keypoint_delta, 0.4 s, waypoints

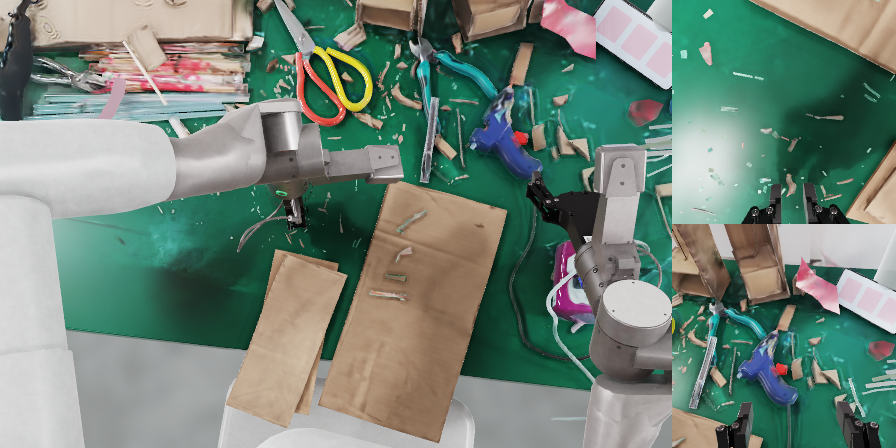R 290 949 313, -3 59 81, 100 1 2, 70. L -58 1106 320, 1 100 0, 17 0 -99, 18. Camera 1125, 0 97 26, 100 0 0

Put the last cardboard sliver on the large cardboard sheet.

R500500500496500500504500500 L500512499498500505501500496
